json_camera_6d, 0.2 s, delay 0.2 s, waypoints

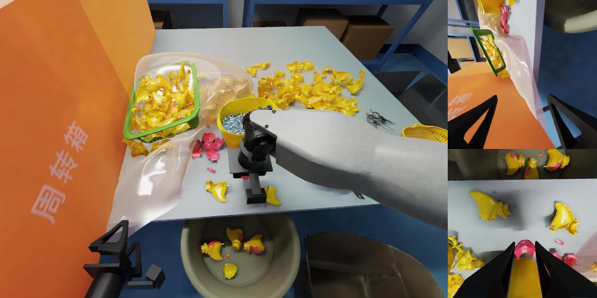R 60 69 511, -3 49 87, -100 5 -6, 36. L -228 211 430, -2 -54 84, 0 84 54, 89. Camera 520, 1 -57 -82
{"right": {"position": [0.060, 0.069, 0.511], "rotation": [0.069, 0.869, -0.489, -0.997, 0.046, -0.059], "gripper": 0.036}, "left": {"position": [-0.228, 0.211, 0.430], "rotation": [1.000, -0.009, 0.015, -0.001, 0.842, 0.540], "gripper": 0.089}}

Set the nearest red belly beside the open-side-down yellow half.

{"right": {"position": [0.156, 0.096, 0.496], "rotation": [0.037, 0.872, -0.488, -0.999, 0.022, -0.037], "gripper": 0.000}, "left": {"position": [-0.230, 0.214, 0.432], "rotation": [1.000, -0.008, 0.014, -0.001, 0.842, 0.540], "gripper": 0.089}}
